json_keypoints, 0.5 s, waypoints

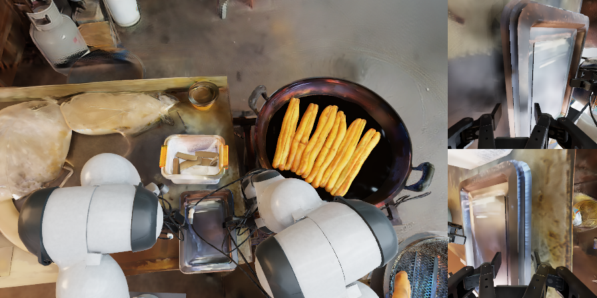R 308 -23 35, -6 61 -79, 7 -78 -62, 56. L 294 163 38, -21 -66 -72, 7 -75 66, 56. Camera 69 -6 1148, 45 2 -89, 3 -100 0
{"right": {"points": [315.1, -96.7, 129.7, 305.4, 6.9, 58.7, 310.9, -53.0, 11.6]}, "left": {"points": [319.3, 242.0, 124.7, 296.5, 134.6, 63.4, 291.1, 191.0, 13.2]}}

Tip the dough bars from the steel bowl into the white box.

{"right": {"points": [314.0, -97.8, 130.5, 304.4, 5.4, 59.2, 309.6, -54.1, 12.6]}, "left": {"points": [317.0, 241.1, 125.0, 293.8, 133.7, 63.6, 288.3, 190.4, 13.5]}}
